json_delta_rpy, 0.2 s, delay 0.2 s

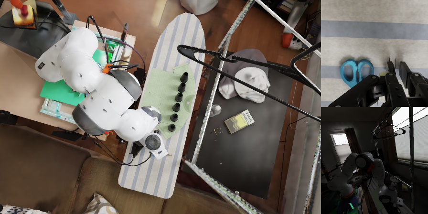R 404 -219 148, -1 0 -100, -7 100 0, 11. Camera 435 -202 1425, -5 15 -99, 95 30 0

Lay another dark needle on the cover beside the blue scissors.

{"arm": {"position": {"x": -1.4, "y": 3.1, "z": 21.8}, "grip": 0.09}}
